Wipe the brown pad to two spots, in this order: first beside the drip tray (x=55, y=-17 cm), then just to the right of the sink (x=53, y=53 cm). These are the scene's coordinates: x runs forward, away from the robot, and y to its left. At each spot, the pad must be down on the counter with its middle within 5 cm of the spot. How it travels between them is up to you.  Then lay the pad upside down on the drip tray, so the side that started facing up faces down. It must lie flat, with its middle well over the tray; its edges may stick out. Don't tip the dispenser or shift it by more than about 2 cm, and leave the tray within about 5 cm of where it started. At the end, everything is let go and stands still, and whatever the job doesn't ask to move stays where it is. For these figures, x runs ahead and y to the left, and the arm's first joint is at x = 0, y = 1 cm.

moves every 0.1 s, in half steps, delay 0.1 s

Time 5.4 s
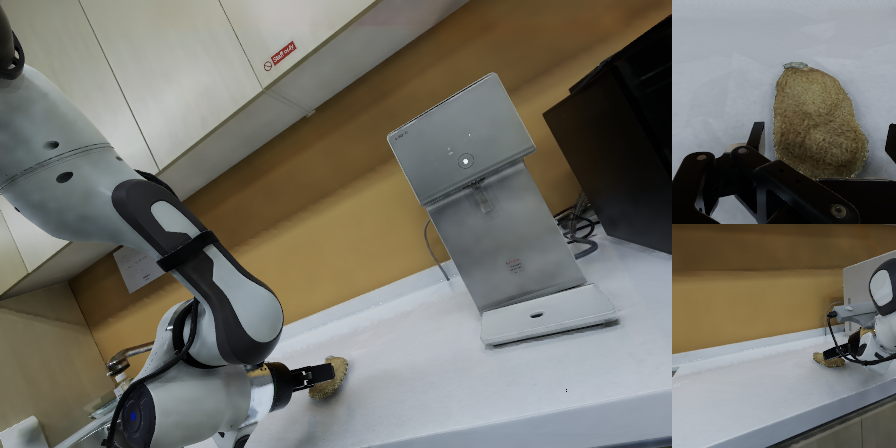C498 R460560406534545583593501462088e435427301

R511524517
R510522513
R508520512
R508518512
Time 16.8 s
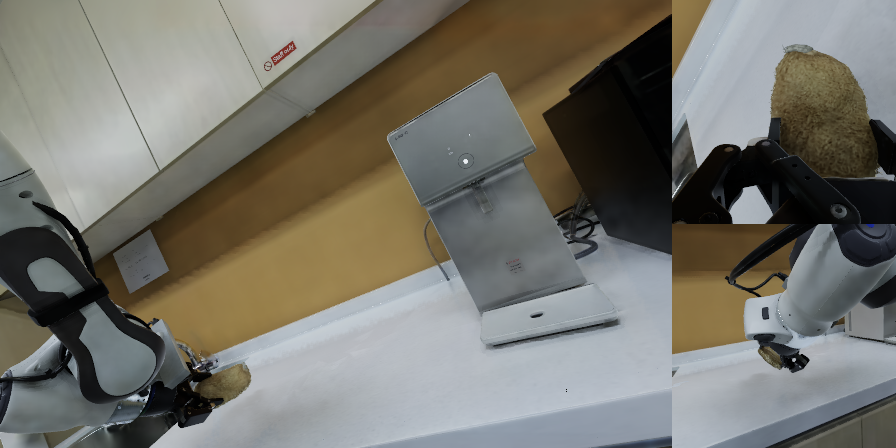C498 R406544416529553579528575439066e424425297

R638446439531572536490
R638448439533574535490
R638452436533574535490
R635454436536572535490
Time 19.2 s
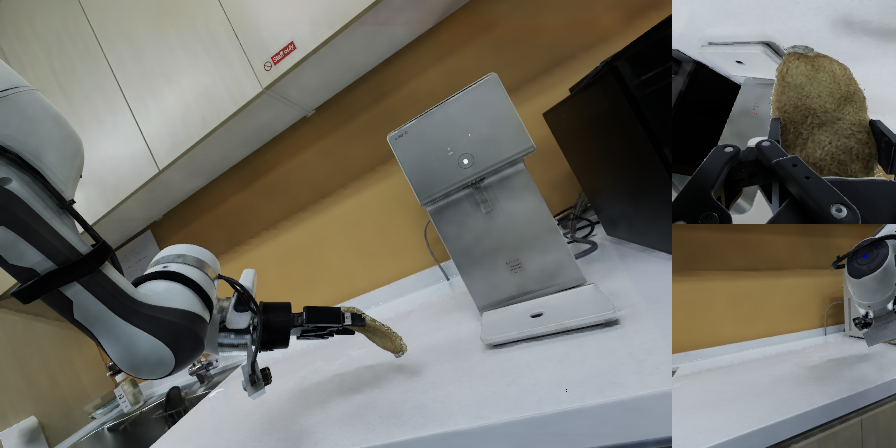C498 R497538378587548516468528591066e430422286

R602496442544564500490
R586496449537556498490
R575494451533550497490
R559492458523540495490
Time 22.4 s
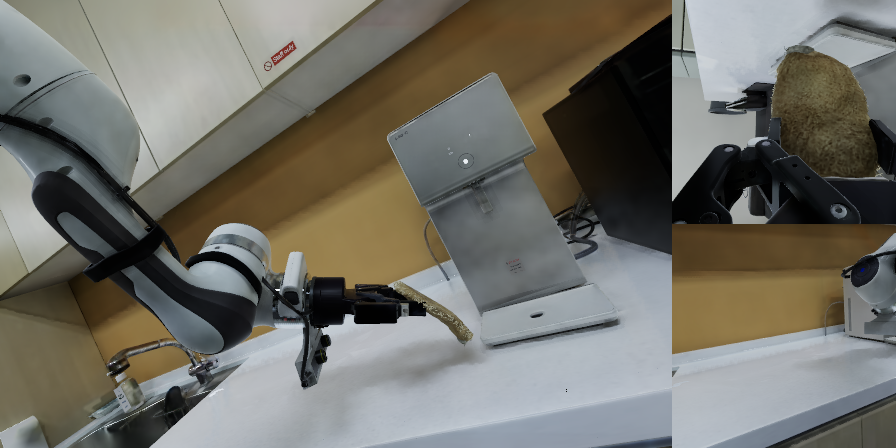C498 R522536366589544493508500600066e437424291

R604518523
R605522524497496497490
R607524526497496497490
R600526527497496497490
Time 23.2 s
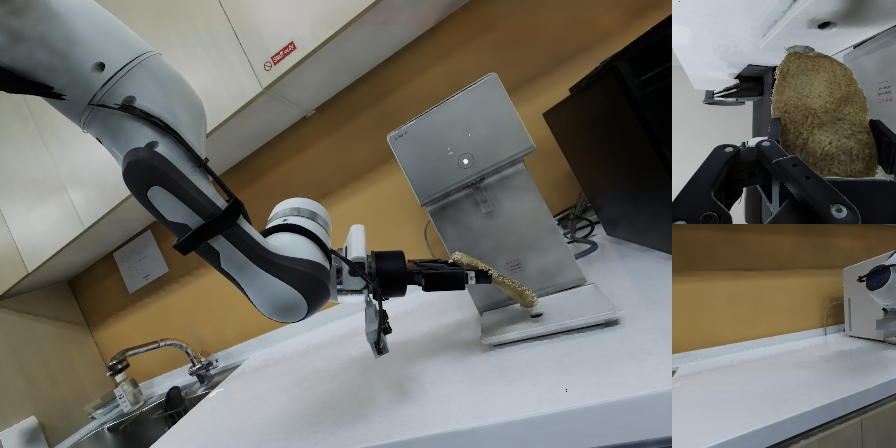C498 R549537366591541492509500600066e449428297

R603536524499496496490
R583534524
R577542523500496494490
R573550522500496492490
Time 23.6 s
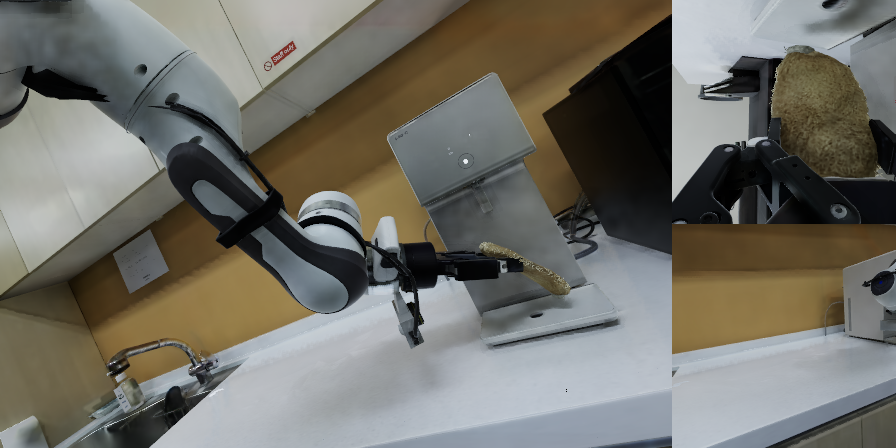C498 R560539366592539491509501600066e454431300

R543550522500496494490
R518550522501498499490
R497544520501498501490
R484538521501498501490
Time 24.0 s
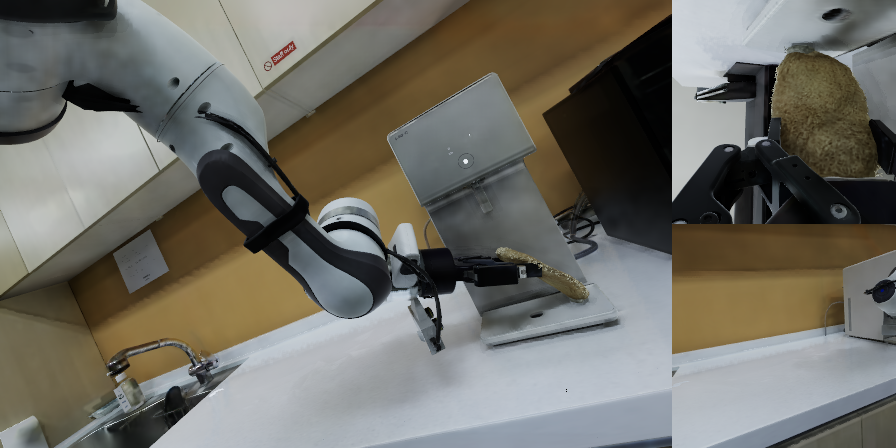C498 R563544367592539492509501600066e458434303

R478538521503498503490
R474544516501498504490
R470550509501500507490
R467558506501500507490
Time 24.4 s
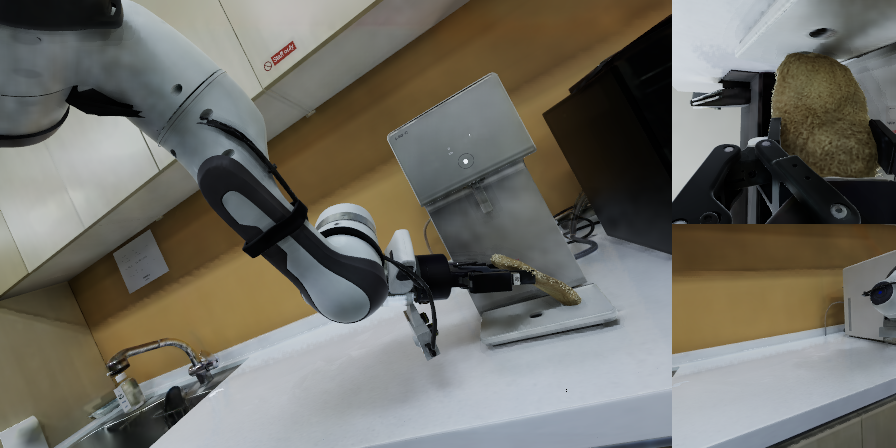C498 R560546369592539493507501600066e458435304

R464562506503502509490
R466566505503502509490
R470564503503502509490
R480558502501502507490
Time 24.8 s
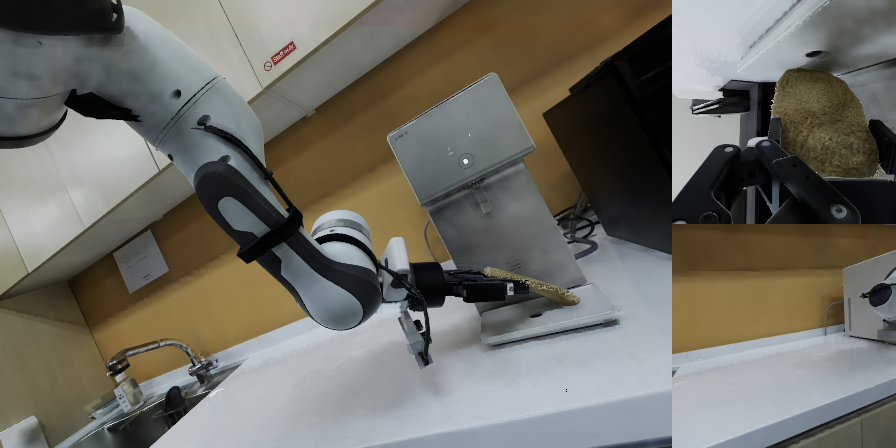C498 R556549370591541494506501600066e457435305

R484556501501502507490
R487556501501502507490
R487558501503502509490
R484560501503502509490
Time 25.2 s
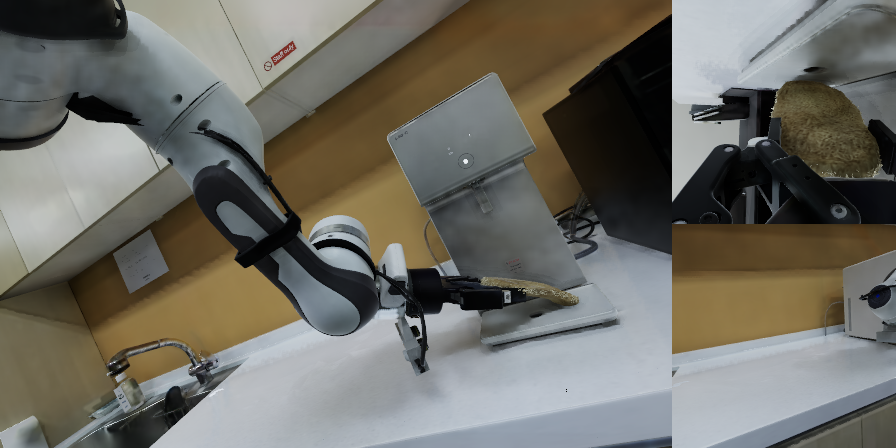C498 R555550370591542494506501600066e457435305

R486560502503502509490
R487558501503502509490
R493552501501502507490
R494548500501502507490
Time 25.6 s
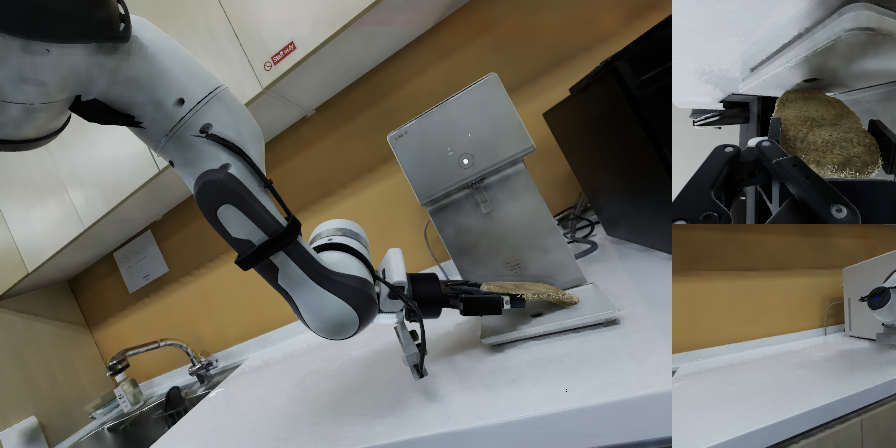C498 R553552370590543494506501600066e458435306

R496544501501502507490
R497540500503504506490
R499534501
R503524503
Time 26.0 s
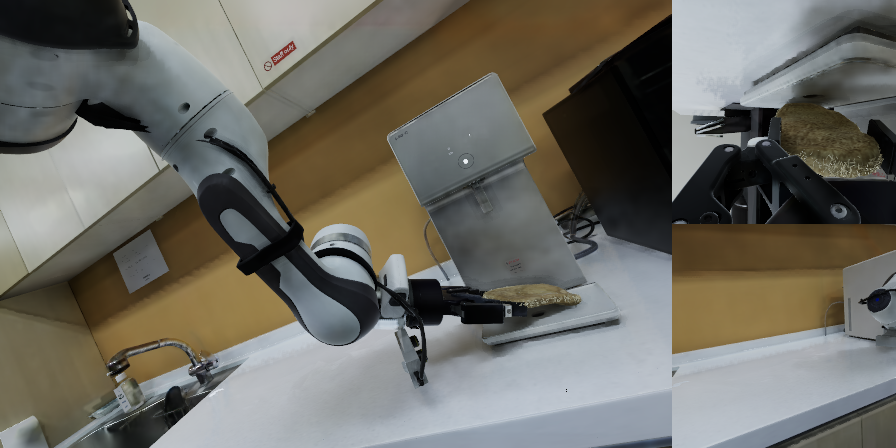C498 R552556370589545494507500600066e459436307

R504512504
R505502506
R504494504
R504492504
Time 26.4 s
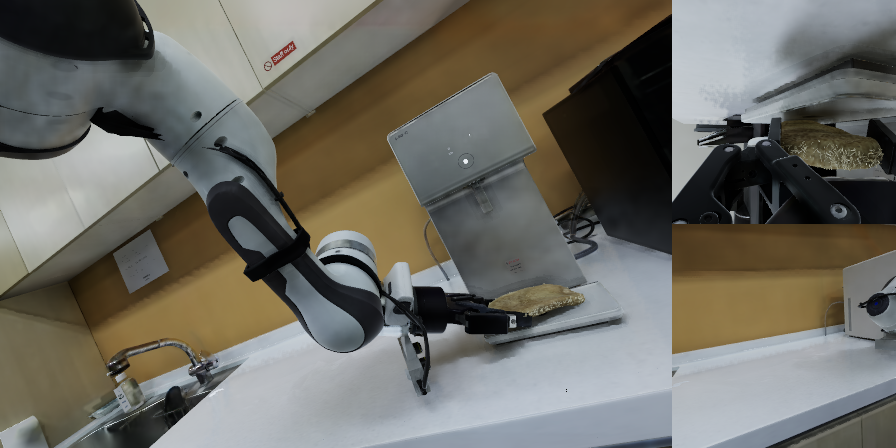C498 R553559370589546493508500600066e460438308

R501492501
R501492501
R501492499
R501494499
R500494497
R500494497
R500494497
R500494497
R499494499
R499494499
R499494499
R499496499
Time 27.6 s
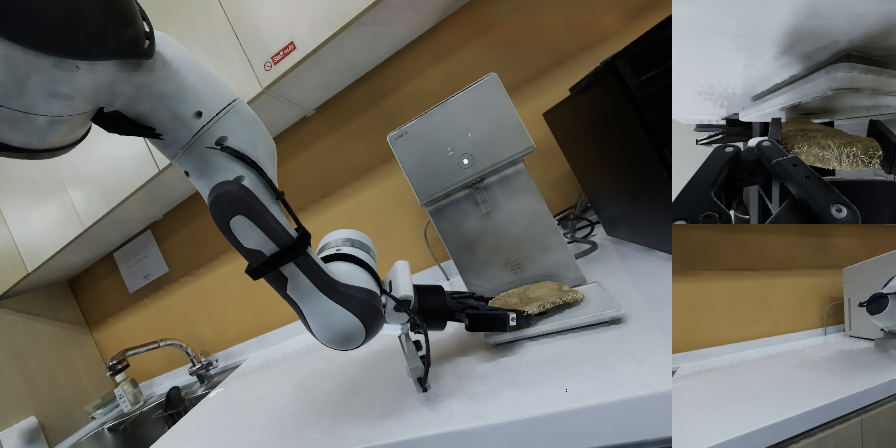C498 R553558370589546493508499600066e460438308

hold
hold
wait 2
R499500499497498500523
R499500499499498501523
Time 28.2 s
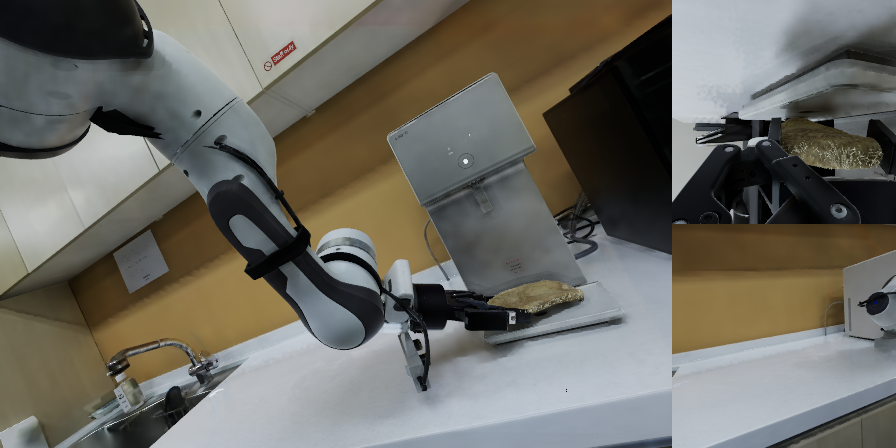C498 R553558370589545493508500600066e460438308

R499500499500498500522
R500500500500500500512
hold
hold
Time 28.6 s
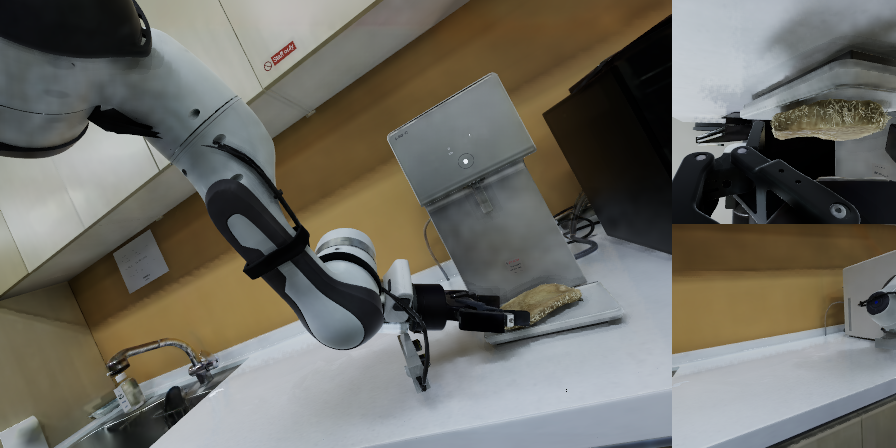C498 R553558370589546493508500600088e459437307

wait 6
R486484502
R470468503
R439446505
R409430503
R387424500
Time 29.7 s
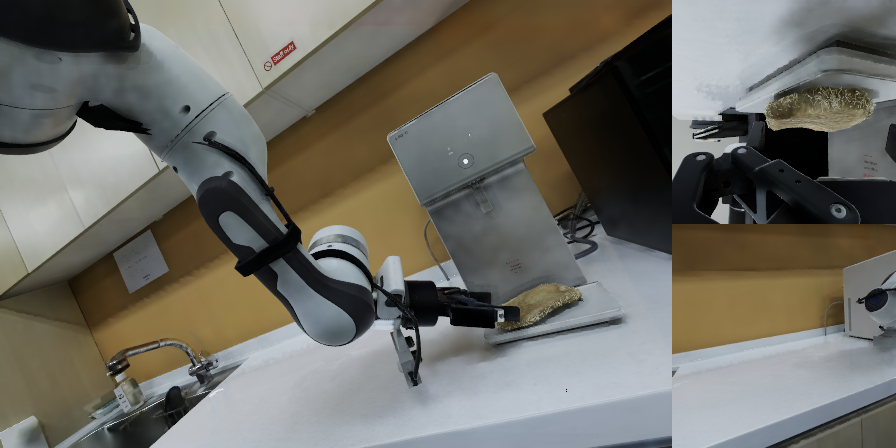C498 R548554372588546495506500600088e456434305

R376422494
R384432488
R399444483
R424460481497504497500
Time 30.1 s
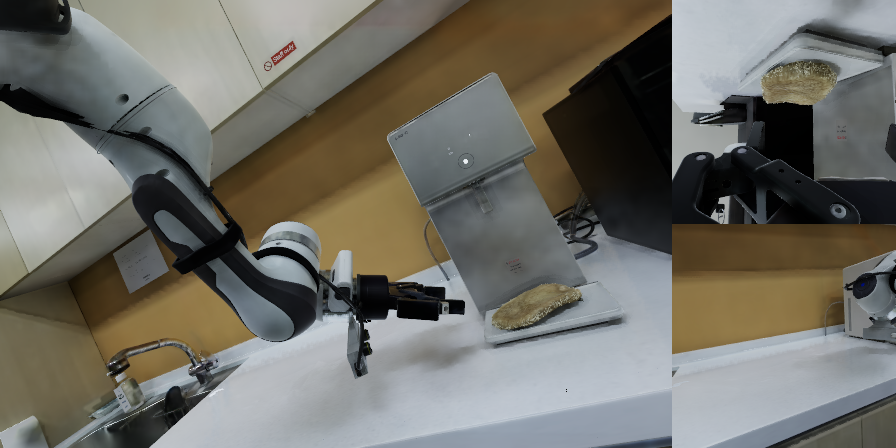C498 R531544375589546496505499600088e447429300

R445472480497506497500
R469484479499506499500
R484490483497506500500
R492494486497506500500
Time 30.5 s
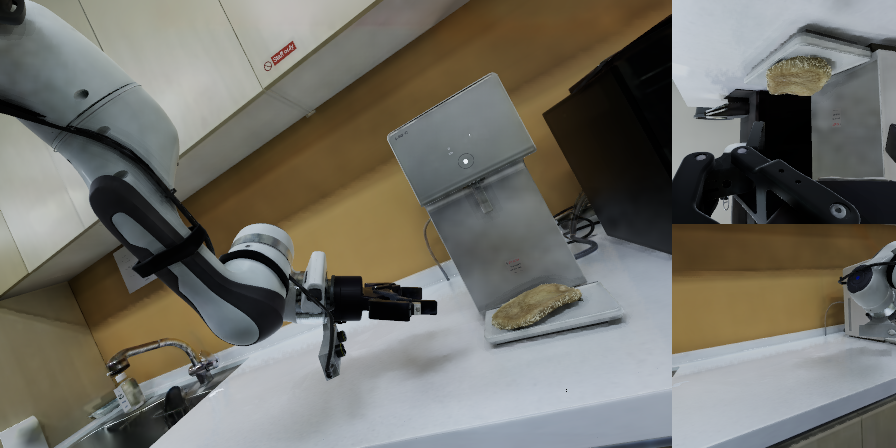C498 R525541374589546496505499600088e442426297

R493494487497506500500
R495494489499506499500
R495494489499506499500
R493494493
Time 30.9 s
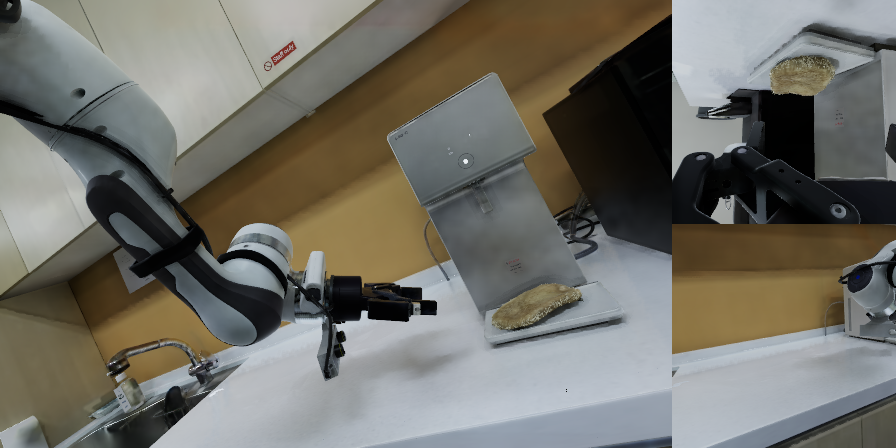C498 R525541373589546495506500600088e442426296

R493496496
R496498498
hold
hold
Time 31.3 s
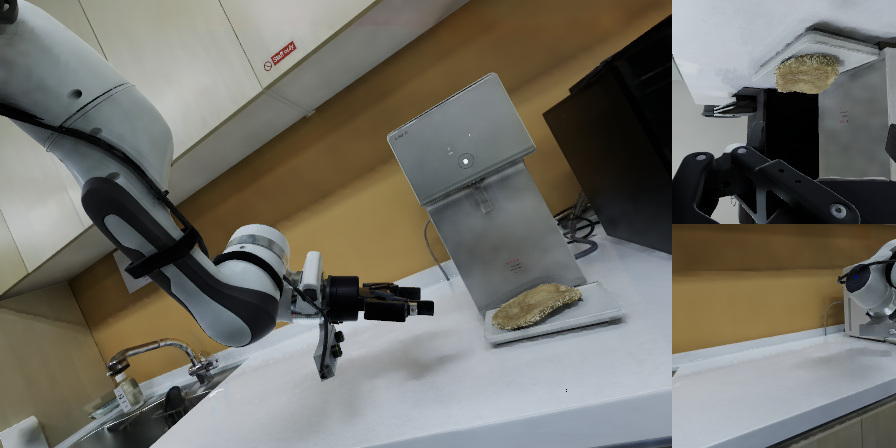C498 R524540372589545494507500600088e441426296

hold
hold
hold
hold
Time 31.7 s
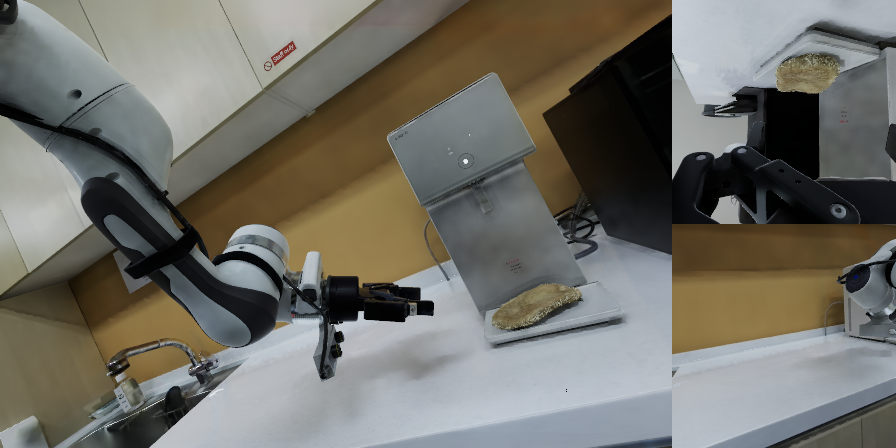C498 R524540372589545493507500600088e441426296

hold
hold
hold
hold
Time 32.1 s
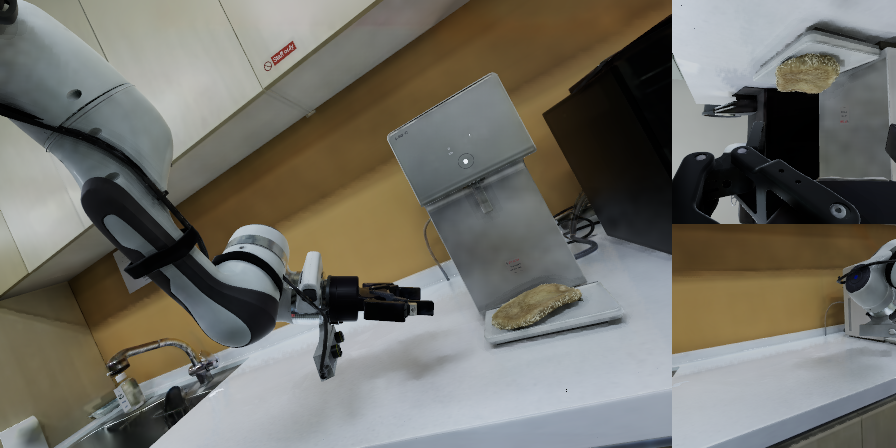C498 R524540372589545493507500600088e441426296

hold
hold
hold
hold
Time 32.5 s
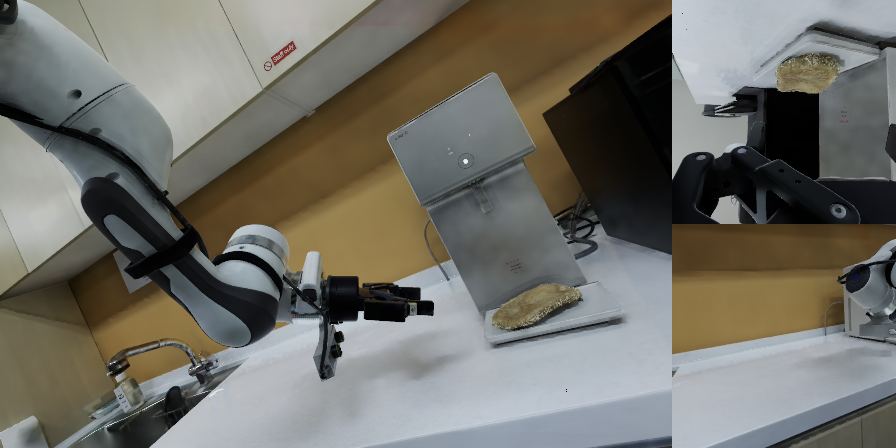C498 R524540372589545493507500600088e441426296

done
